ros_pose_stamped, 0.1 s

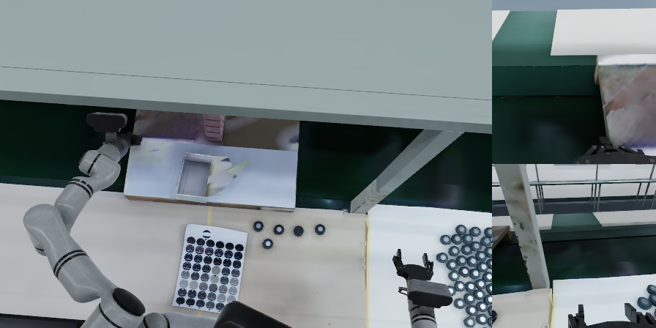R 421 -329 118, 79 21 -58, 26 -97 1, 64. L 429 540 62, 50 21 -84, 35 -94 -2, 0. Camera 112 18 1459, 26 12 -96, 41 -91 0
right_pose: {position: {x: 0.4206, y: -0.3290, z: 0.1177}, orientation: {x: -0.882, y: -0.119, z: -0.453, w: 0.055}}
right_gripper: {position: 0.0642}
left_pose: {position: {x: 0.4294, y: 0.5400, z: 0.0619}, orientation: {x: -0.944, y: -0.168, z: -0.277, w: 0.060}}
left_gripper: {position: 0.0000}

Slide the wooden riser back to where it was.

left_pose: {position: {x: 0.4298, y: 0.5387, z: 0.0615}, orientation: {x: -0.946, y: -0.161, z: -0.275, w: 0.053}}
